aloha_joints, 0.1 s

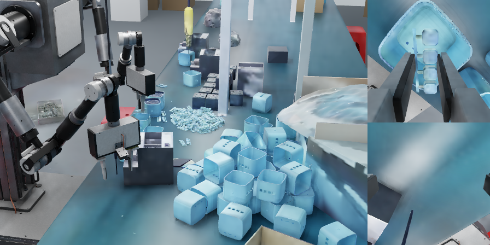R joints 119 -88 -72 -108 -8 137 21, 394 -412 112, 1 3 -100, -69 -72 -3, 82. L joints -102 -104 149 -117 -4 135 -110, 325 117 106, -1 0 -100, 74 -68 0, 15. Camera 850 -1698 881, -17 90 -41, 98 19 0
[-1.778, -1.817, 2.599, -2.034, -0.076, 2.351, -1.921, 0.18, 2.083, -1.530, -1.250, -1.891, -0.133, 2.386, 0.374, 1.00]

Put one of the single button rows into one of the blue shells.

[-1.774, -1.819, 2.601, -2.033, -0.075, 2.353, -1.925, 0.13, 2.083, -1.530, -1.250, -1.891, -0.133, 2.386, 0.374, 1.00]
